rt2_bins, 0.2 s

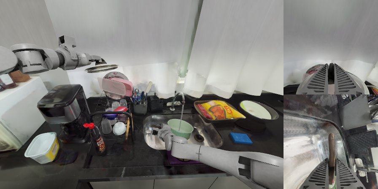R 684 -138 180, 83 2 -55, 54 -23 81, 21. L 742 263 706, 91 -31 -27, -24 -93 27, 16. Base. Camera 60 25 894, 84 -2 -54, -3 -100 -1

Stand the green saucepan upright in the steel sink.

0 131 129 119 121 128 130 255 128 128 128 128 128 128 255 128 128 128
